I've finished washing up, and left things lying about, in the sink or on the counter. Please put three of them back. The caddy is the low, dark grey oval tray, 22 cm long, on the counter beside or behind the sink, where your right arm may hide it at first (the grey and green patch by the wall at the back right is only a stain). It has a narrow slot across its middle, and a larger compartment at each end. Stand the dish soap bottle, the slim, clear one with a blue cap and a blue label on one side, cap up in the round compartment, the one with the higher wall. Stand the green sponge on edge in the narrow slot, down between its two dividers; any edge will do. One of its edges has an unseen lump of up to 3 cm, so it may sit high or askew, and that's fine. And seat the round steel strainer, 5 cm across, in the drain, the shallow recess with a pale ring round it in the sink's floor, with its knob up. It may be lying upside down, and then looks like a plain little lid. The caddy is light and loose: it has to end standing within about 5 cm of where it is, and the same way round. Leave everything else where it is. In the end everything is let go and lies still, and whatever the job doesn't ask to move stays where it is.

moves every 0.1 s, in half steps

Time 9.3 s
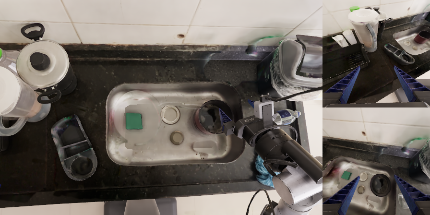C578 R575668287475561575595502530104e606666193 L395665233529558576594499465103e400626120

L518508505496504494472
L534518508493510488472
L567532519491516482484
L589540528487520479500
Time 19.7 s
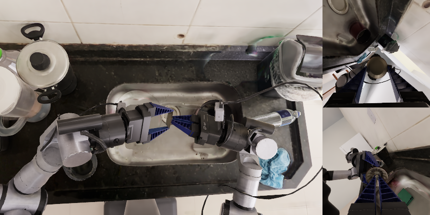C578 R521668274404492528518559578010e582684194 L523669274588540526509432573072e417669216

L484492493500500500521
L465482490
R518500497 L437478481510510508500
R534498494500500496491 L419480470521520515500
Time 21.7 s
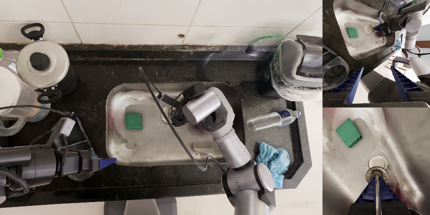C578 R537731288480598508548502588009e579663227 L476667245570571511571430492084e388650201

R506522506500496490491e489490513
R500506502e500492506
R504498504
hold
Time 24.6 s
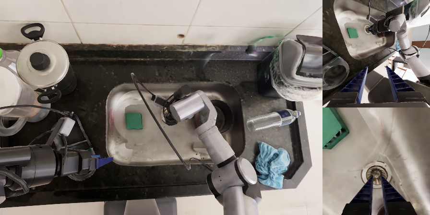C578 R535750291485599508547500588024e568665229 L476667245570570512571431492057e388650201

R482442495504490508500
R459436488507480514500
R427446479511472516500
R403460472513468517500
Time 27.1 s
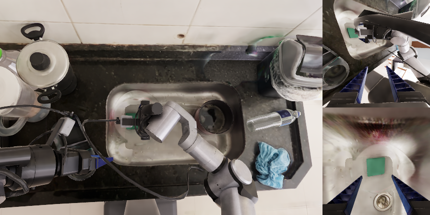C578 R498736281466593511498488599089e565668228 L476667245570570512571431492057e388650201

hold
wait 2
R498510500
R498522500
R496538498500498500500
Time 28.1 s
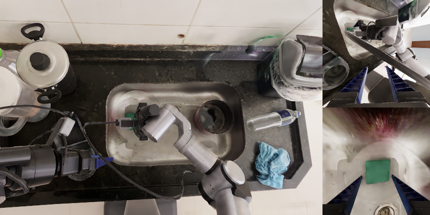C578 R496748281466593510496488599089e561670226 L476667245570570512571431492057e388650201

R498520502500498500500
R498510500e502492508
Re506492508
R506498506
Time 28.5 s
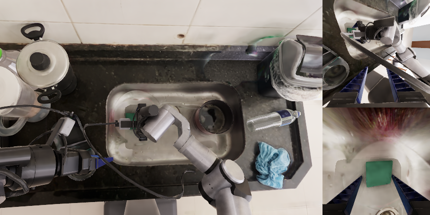C578 R496750281465593509495488599089e561669227 L476667245570570512571431492057e388650201

R504500504
R502500504
R502500504
hold
hold
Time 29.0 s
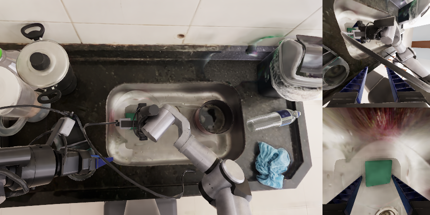C578 R496750281466593510495488599089e561669227 L476667245570570512571431492057e388650201

hold
R500498500500500500460 L505512518
R500498500500500500460 L510524534500502504500
R500498500500500500470 L519544555498504510500
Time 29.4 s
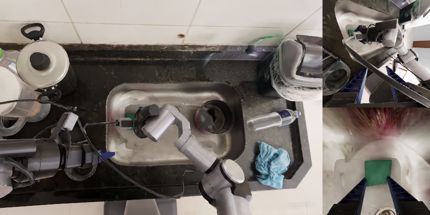C578 R496750281466593510495488599057e561669227 L477670251568572511573432491057e390650204

R498500500500500500488 L521556573499508514500
R498478500500500500490 L519546559498506510500
R500458500500500500490e521482513 L514532543
R492428494491506514490e535478512 L507518522
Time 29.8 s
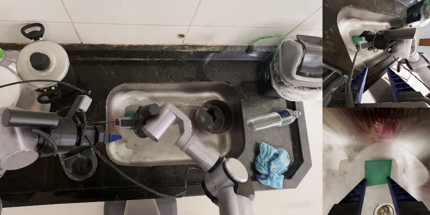C578 R496746281465593509496489599056e563667228 L480678261564576509577437488057e397651213

R489410480481510525490 L504506506
R487406477480518539490
R485414469480522549490
R492424466491526554490
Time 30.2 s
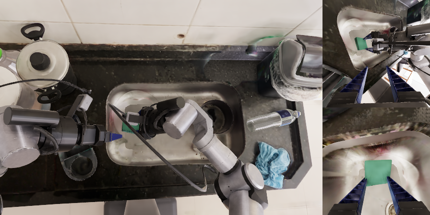C578 R493727276442581501509505600056e574667226 L480679262564576509577437489057e397651214

R493424468503528556490
R498422464513524555490
R496414464520520553490
R498410460520516543490
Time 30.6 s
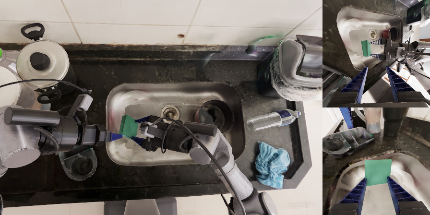C578 R491707269414547522526502597056e589677202 L481679262564576509577437489057e397651214

R496404458518510535490
R497422468513506521490
R499446478506504510490e501508468
R500472490e495508484
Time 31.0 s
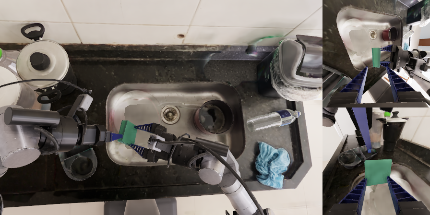C578 R491693263410533528529499596056e591680191 L481679262564576509577437489057e397651214

R500492496
hold
hold
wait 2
L516520503498502502500
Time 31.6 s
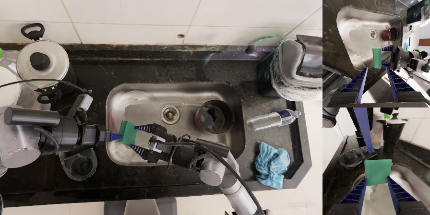C578 R491692263410533528530499595056e591680190 L481680262564576509577437489057e398652214

L532538507
L532540507
L526536505
L514520503
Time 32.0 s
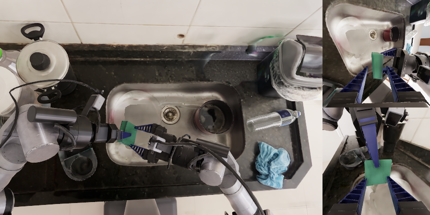C578 R491692263410533528530499595056e591680190 L487687263564577508577437488057e402655216

L504506500
hold
hold
hold
L498502500500500502460
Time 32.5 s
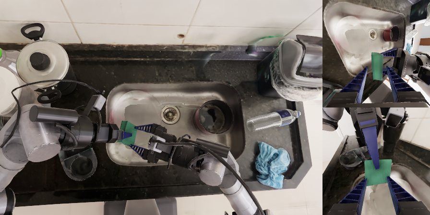C578 R491692263410533528530499595056e591680190 L488687264564577508577437489050e402655216

L498500500500500502460
L500500498500500500463
L500500498500500500482
L496502500500500502494
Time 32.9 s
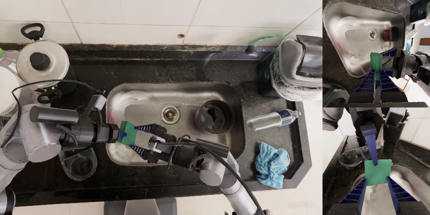C578 R491692263410533528530499596056e591680190 L488687263564577508577437488012e402655216

L496502500500500502495
L496502500500500502495
L498502500500500502495
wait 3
R500498500500500500540
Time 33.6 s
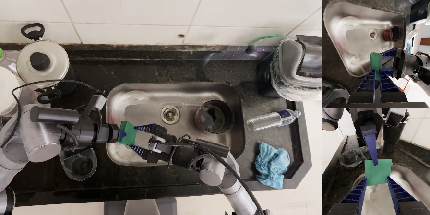C578 R491692263410533528530499596056e591680190 L488687263563577508577438488011e403655216

R500500498500500500540 L498500500
R520494491500500500528
R541488484500500500508 L502496500
R573480481492510502500 L488496497506504502490
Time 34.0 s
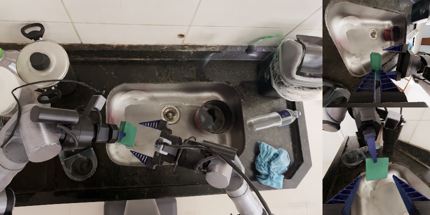C578 R495690261410532529530499595095e594679188 L487688263563578508578438488011e402655216

R595476478482520507500 L472494493510508506490
R606484489474532511500 L453496488521520515490
R608492501466540512500 L441496485531528525490
R608498505463542512500 L437496485535536530490
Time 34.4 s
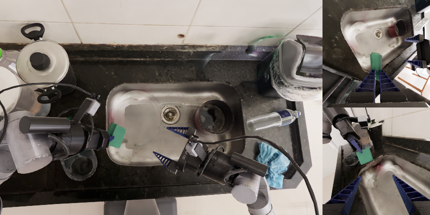C578 R519687260416533544552523582095e603672170 L476687261553584513581454465011e396650213

R609500509465542514500 L439496485536542532490
R607504513465542512500 L439494485530544533490
R607506515463542512500 L437492481526548535490
R605504515463540512500e511478471 L433488477519550531490
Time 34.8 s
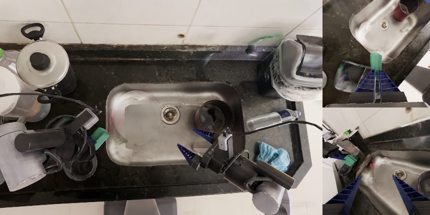C578 R538687262427538558569546557095e607667161 L464686258538591516573481435011e392643212

R609510517462542510500e513478481 L429486473515550529490
R607508517462542510500 L427486473509546524490e467440470
R607510515460542510500 L429486471505544520490e464436464
R607508517460542510500 L443490481503530514490
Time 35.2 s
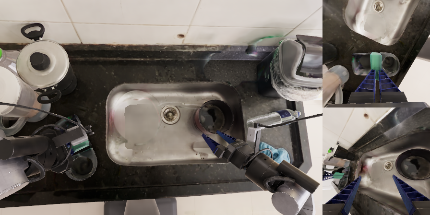C578 R563688266445552565575565512095e612659159 L448683252525596512545499410011e385632205

R609506517462542508500 L461494486500518508490
R609506515462542508500 L480498493498510502490
R607506515460542508500 L494500498e494478492
R607504515460542508500 Le496476494
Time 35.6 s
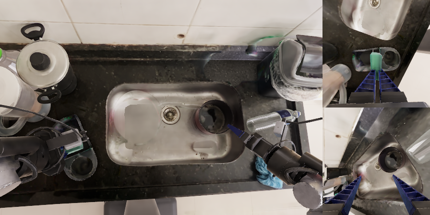C578 R586690269462568562568567469095e618649164 L444682250524597509539499408010e383628203

R607502517462542508500e524458547
R609502515462542508500e520458551
R611500517462542508500
R611502515464542506500
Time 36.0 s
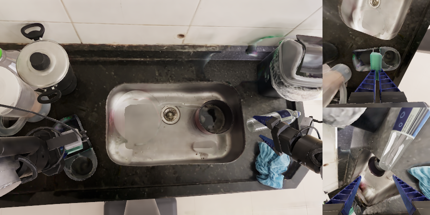C578 R605690272473581552551558436095e622640173 L444682250524597509539499408010e383627202

R613502513464542506500 Le498484496
R609500509466538506500 Le498482496
R605498511470534503500
R574500509480524503500
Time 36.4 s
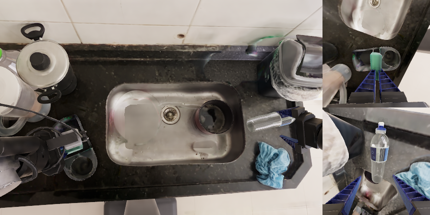C578 R629690274483592536527539412095e623630189 L444682250524597509539499408010e383625202

R550498508488516503500
R524500501494508500500
R504500502
hold
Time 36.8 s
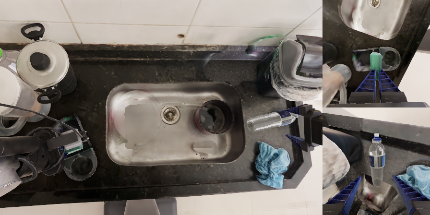C578 R634690275485593534522536409095e622629194 L444682250524597509539499408010e383625202

hold
hold
R500502498500500500480 L510516498504500498490
R500502498500500500480 L520532497506502494490
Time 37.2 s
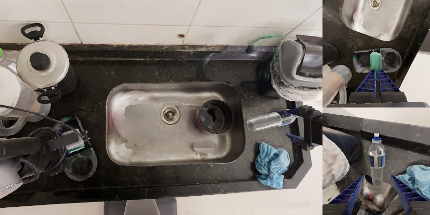C578 R634690275485593534522536410086e622629194 L445683251525596511539501408010e383625202

R500500500498500500488 L514560491
L504580494
L502564492
L502540494
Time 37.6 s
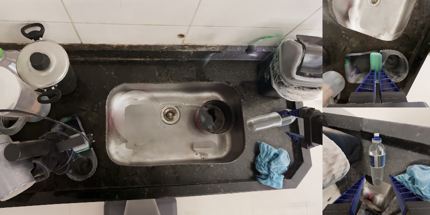C578 R634690275485593533522536409075e622628195 L447697250527596512538501407010e382631200

L500518498
L500508496
hold
hold
